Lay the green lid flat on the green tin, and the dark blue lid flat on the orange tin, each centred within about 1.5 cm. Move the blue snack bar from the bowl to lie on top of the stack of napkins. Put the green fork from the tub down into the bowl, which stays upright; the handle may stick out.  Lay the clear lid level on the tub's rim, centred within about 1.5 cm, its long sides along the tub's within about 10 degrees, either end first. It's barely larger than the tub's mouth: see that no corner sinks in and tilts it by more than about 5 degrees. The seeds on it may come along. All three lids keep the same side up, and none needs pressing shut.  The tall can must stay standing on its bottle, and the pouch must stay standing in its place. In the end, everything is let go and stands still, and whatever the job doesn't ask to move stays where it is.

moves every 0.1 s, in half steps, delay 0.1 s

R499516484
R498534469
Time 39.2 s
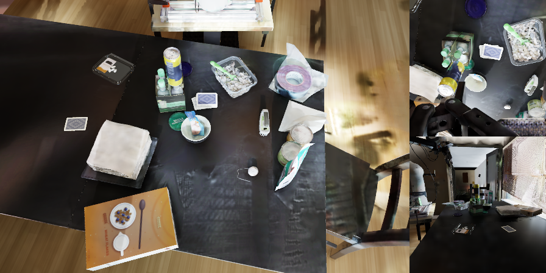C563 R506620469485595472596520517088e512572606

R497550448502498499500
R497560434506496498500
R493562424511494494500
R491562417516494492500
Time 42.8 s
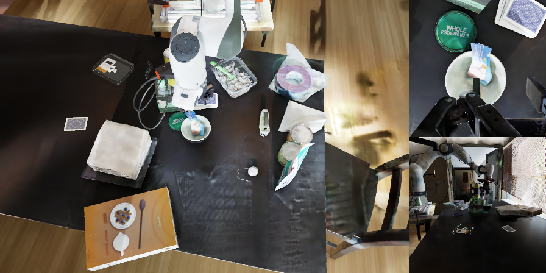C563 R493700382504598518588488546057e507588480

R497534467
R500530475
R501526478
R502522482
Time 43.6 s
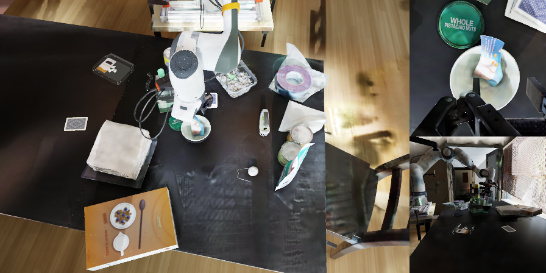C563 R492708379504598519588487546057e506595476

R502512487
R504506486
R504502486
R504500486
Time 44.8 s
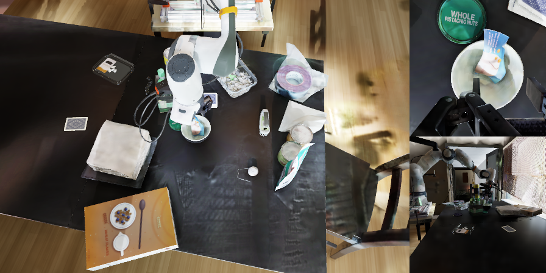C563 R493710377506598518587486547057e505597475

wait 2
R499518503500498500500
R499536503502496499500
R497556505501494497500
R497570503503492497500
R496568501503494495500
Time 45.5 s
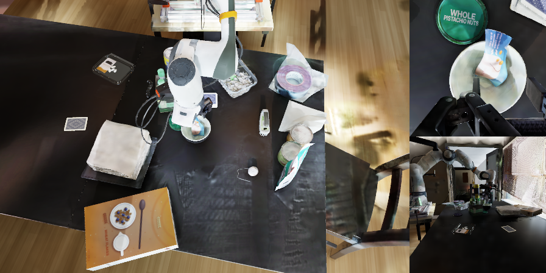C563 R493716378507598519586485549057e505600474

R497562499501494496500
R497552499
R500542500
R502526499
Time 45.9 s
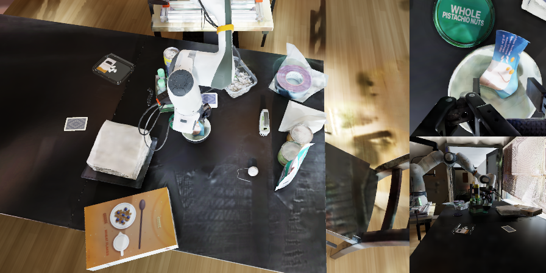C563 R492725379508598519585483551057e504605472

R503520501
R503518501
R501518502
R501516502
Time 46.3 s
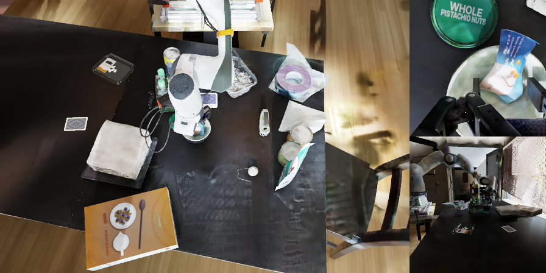C563 R493728379508598519584483551057e504607471

R501516502
R501516502
R501518504
R501518504
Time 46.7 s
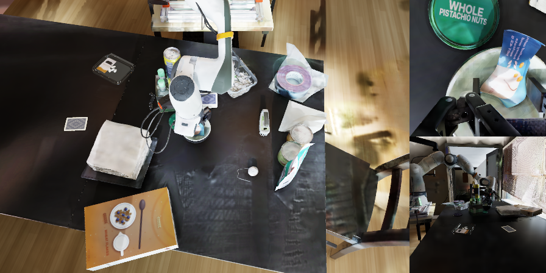C563 R493731380508598519584483551057e504608471

R501514502
R501508502
R501504502
R501504502
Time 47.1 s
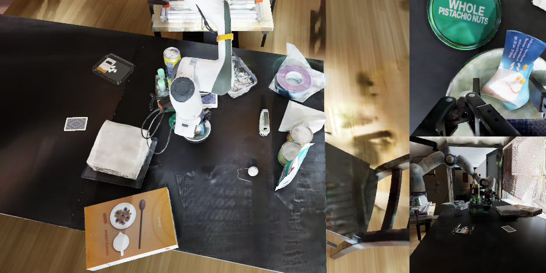C563 R493732379508598519584483551057e504608471

R501504502
R501504502
R501504502
R501504502
R501504502
R501504502
R501504502
R501504502
R501504502
R501504502502500499460
R501504502502500499460
R501502502502500499460
R499500503501500502460
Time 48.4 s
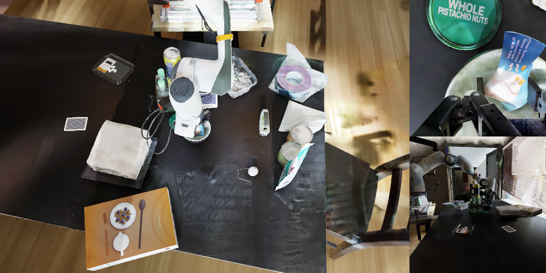C563 R493732380508598519584483551050e504609471

R499500503501500502460
R499500503501500502460
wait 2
R499490503
R499480503
R498466501
R498450501
R496428499
R494408500
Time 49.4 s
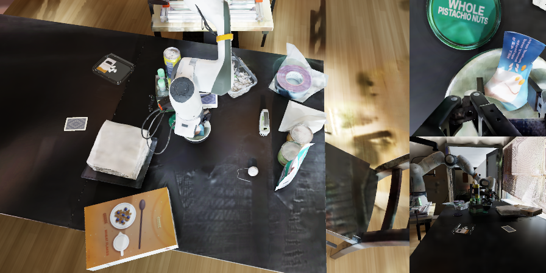C563 R493731379508598519584483551050e504608471

R487388498
R481376500
R469376496503504501490
R458378493503508501490
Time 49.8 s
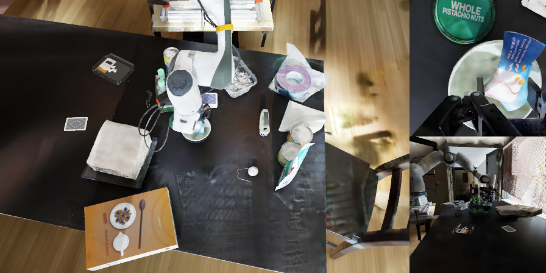C563 R492719377509598519584482551050e503604472

R442396486498514501490
R431414477494518500490
R425442471490524497490
R423462467490528495490
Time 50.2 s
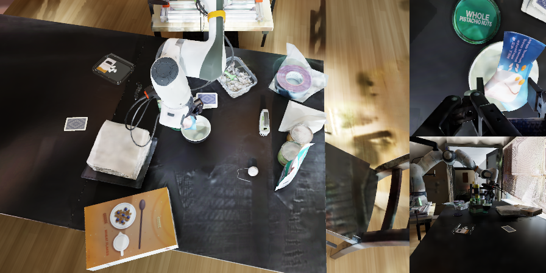C563 R483709374511598516587483546050e499602474

R421478461487532494490
R421490455483534493490
R419496455478538493490
R418496458475540494490
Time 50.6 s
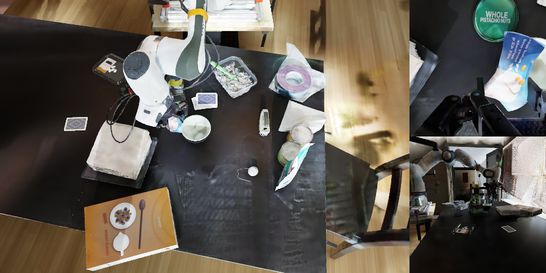C563 R471709370517598507592482534050e493603474

R418482462473544494490
R419466466471544495490
R422456469471544495490
R425448473469544496490
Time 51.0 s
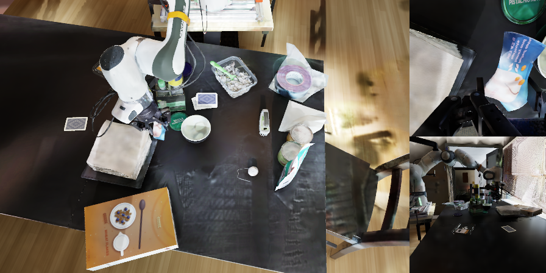C563 R457710363519597489597483517050e487605475

R428442476470544498490
R432438479470542498490
R432438481472538499490
R432438481475536500490
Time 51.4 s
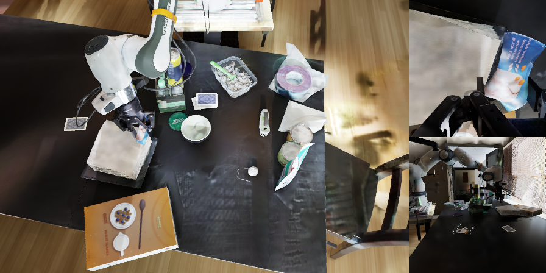C563 R444706357516594470599484500050e483604477

R430442481477532501490
R432446481479528501490
R453454486485520501490
R457462485487518500490
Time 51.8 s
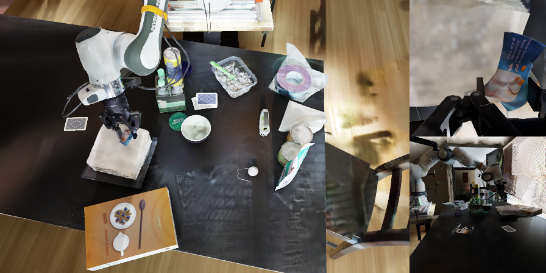C563 R433702354510591459598484489050e480603478

R460468482487516500490
R461470477488514502490
R462474475488512502490
R469482477490510501490
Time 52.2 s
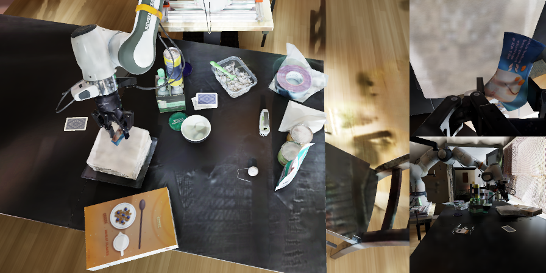C563 R428701353507589455597484484050e479604479

R476488479490508501490
R480492479492506501490
R481492481492504501490
R481490481492504501490
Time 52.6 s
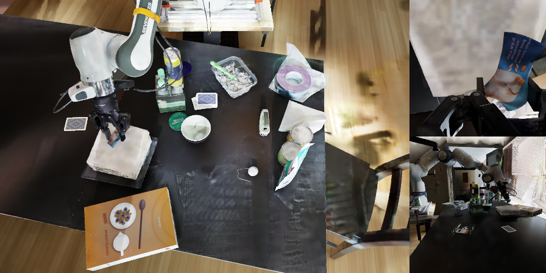C563 R425703352506588453597484482050e477607478

R481488481492504501490
R485484482492502501490
R490480482492502503490
R493476485492500503490
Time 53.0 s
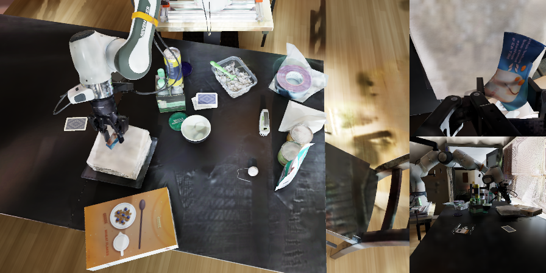C563 R423705352505588452597484481050e476609478

R494474487494500502490
R496474487
R494474489
R495478491
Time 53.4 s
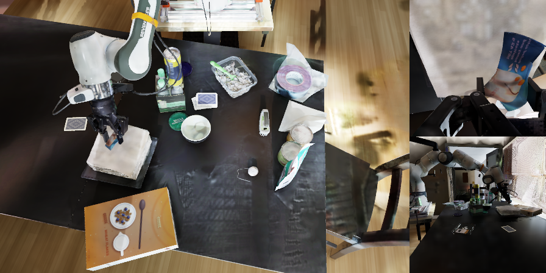C563 R423704350505587451597484481050e476610478

R499484496
R500490500
R501496502
R503496503
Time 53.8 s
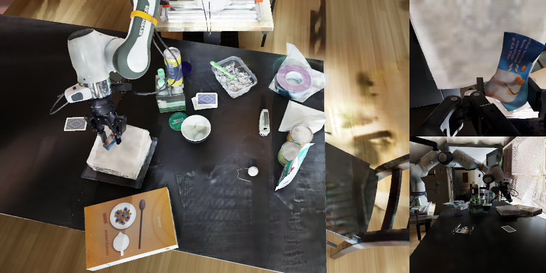C563 R422702349505586450597484481050e476610478

R503498503
R501498504
R501498504
R501498504
R501498504
R501498504
R502500506
R502502506
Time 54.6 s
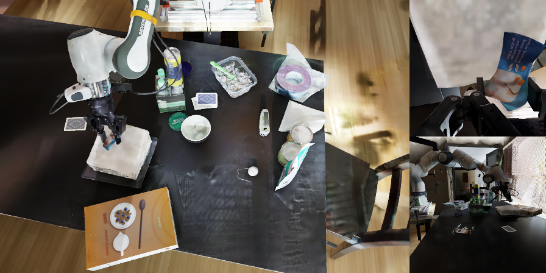C563 R422702349505586449597484481050e476609478

R502502506
R502502506
hold
hold
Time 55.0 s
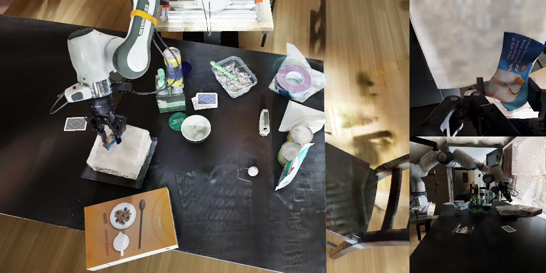C563 R423702350505586450597484481050e476609478

hold
hold
hold
hold
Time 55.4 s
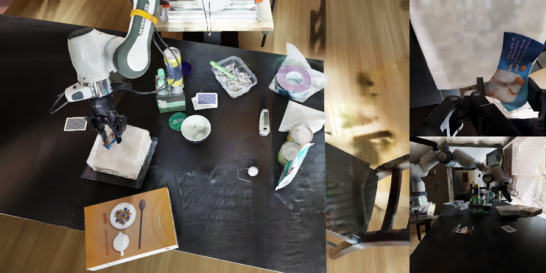C563 R423702350505586450597484481049e476609478

hold
R499514498
R499526498
R499540498
R498548494
R496542493
R494542489
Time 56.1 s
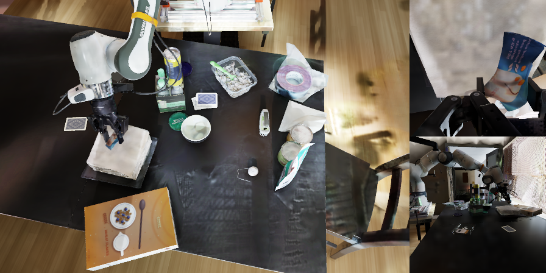C563 R423706351505587451597484482049e476610478

R494536487
R493530485
R493528485
R492526484
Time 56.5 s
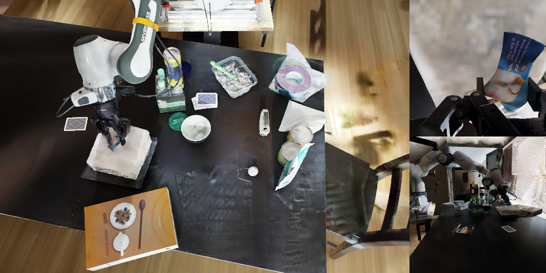C563 R424710352505587451597484482049e476612478

R490526484
R490526482
R490526482
R491526480
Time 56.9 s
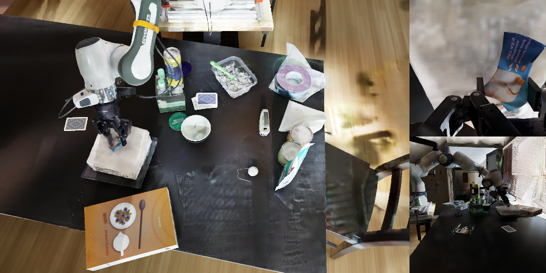C563 R424713353505587452597484481049e476613478

R490520478
R490516478
R489512479
R489510479
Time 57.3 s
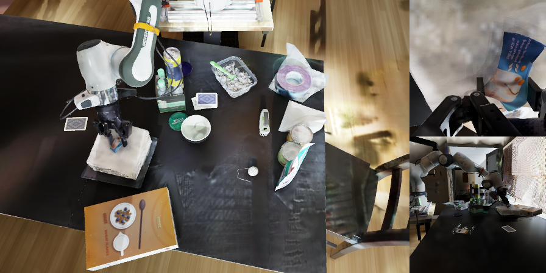C563 R424714353505587452597484481049e475614477

R489508480
R491510480
R491506480
R492500482
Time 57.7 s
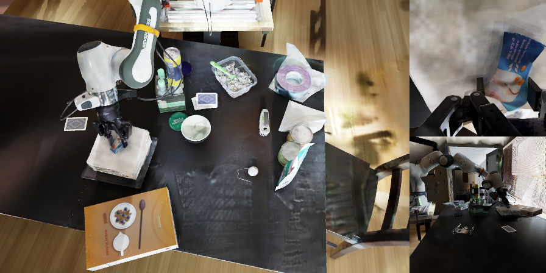C563 R424716352505587451597484481049e475616477

R493498485
R495496491
R499496496
hold
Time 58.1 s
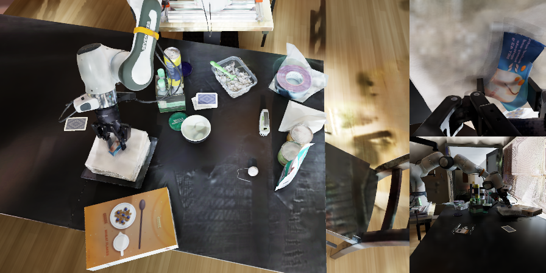C563 R423716350505586450597484482049e475618477

hold
hold
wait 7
R501498504500500500523
R501498504500500500523
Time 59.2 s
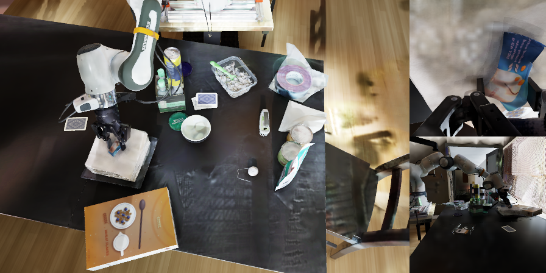C563 R423715350505586449597484482049e475618477

R501498504500500500523
R499500504502500499515
R497500505502500499506
R499498504
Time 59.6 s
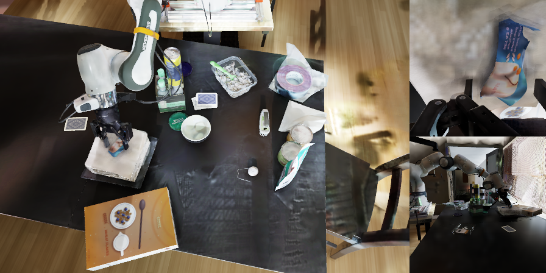C563 R423715349505586449597484481072e475618477

R499498504
R501498504
R501498504
hold
hold
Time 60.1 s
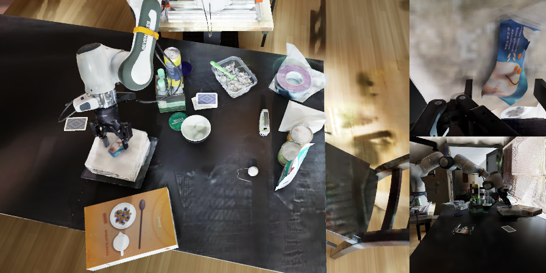C563 R422715350505586449597484481072e475618477

hold
hold
hold
hold
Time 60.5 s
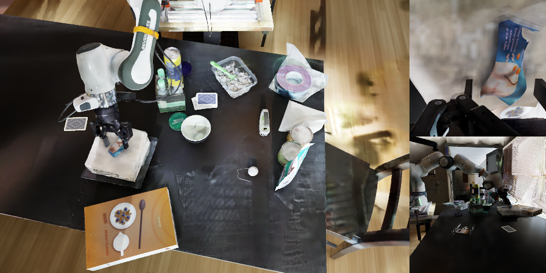C563 R423715350505586450597483482072e475617477

hold
R499480511
R501460521
R510436528
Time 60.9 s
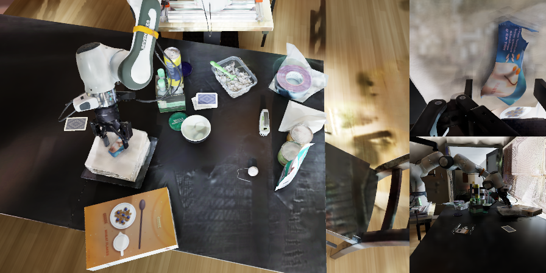C563 R423714351505586450597483481072e475615477

R519420532
R539416527498514501500
R553418520498526501500
R570430508501538502500
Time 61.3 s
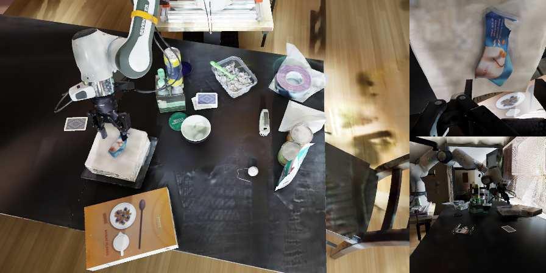C563 R425702353504586449596483477072e479604479

R580442498503546503500
R582454487505550503495
R581460479503554503495
R575470479503554503490
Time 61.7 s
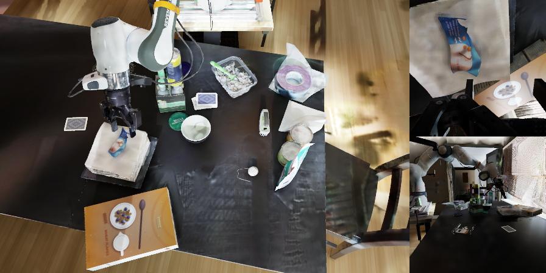C563 R437694352494588453588482455067e491595479

R571476480504554505493
R568484488504554505489
R568492494503552503493
R565502503503552503490
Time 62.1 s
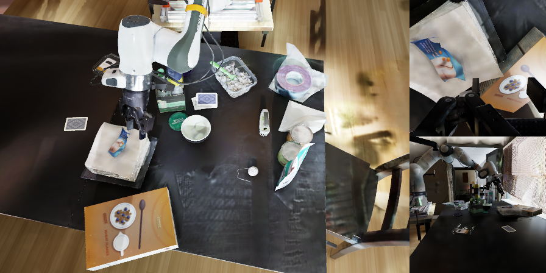C563 R447690351481589459571483432054e506593477

R562510509505552503495
R556518515505550503491
R554524516503550503495
R548528517503550503490
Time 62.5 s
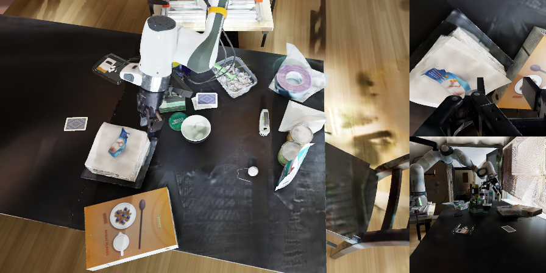C563 R455691356473591468548484414043e517592477

R544532519503548503495
R542532518503548503491
R540532518503548503495
R539530516501548504490
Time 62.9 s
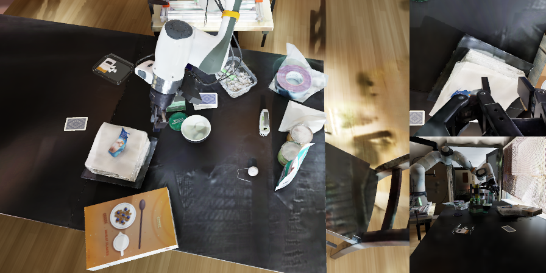C563 R460695362469593479522485404033e525594477

R539530516501548504495
R541530516501546504491
R543530515501546504495
R545530514501546502492
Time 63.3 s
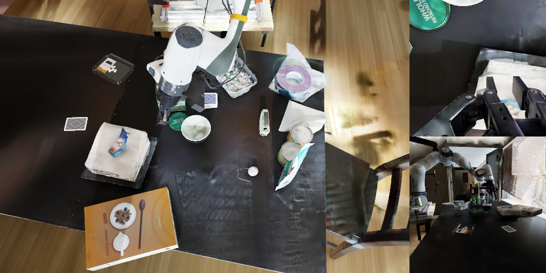C563 R463698369466594490494487401023e530596478

R545530514499546503495
R547530514499546503490
R549532515498546501495
R552532516498546501483
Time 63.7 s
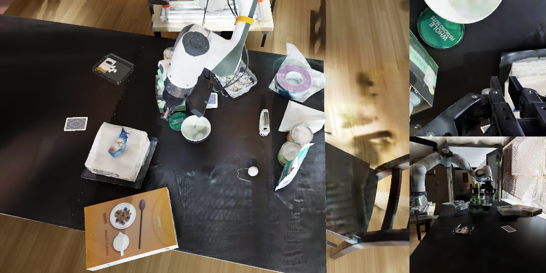C563 R467701376466594500468489406013e534597478

R554534516496546501487
R554534517496548501491
R557534519496548499500
R558534523496546499500
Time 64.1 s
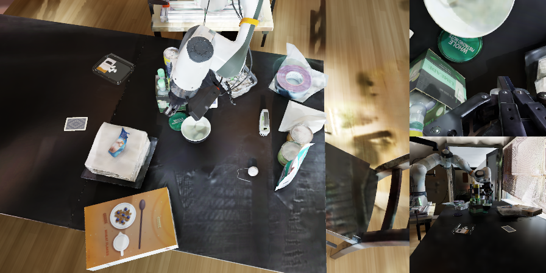C563 R472705382469595509443490419000e537599478

R559534524496546499500
R563536529494546502500
R564538533494548502500
R565546537494546502500
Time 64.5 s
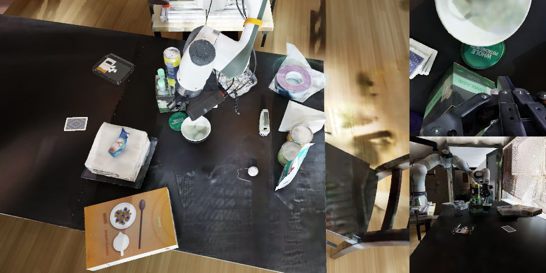C563 R478709390474595516423490437000e540599480

R565550537494544500500
R551540521494530502500
R541542514494526502500
R534542506494522502500
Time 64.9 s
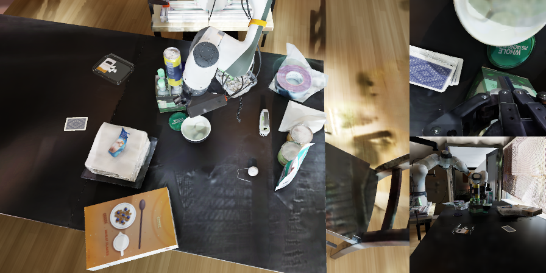C563 R484715398479596521411490455000e544599481

R532546500494520502500
R530544494495516504500
R526544485495510504500
R525540479495508504500
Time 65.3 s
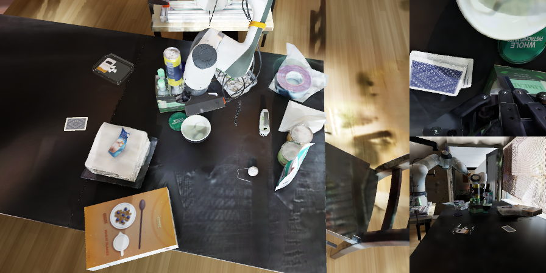C563 R485719402482596523406490466000e545600481

R521538476495506504500
R520538472494504502500
R519538470496504501500
R519538470
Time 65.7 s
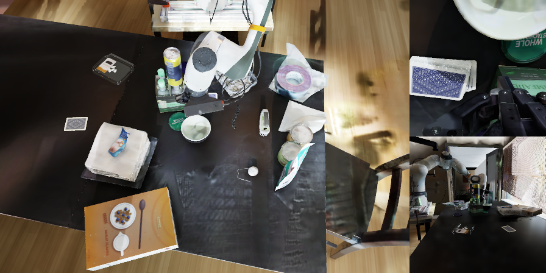C563 R486722403482595524405489471000e545601481

R519536468496502501500
R518530465
R519526462494498500500
R518522460494496500500
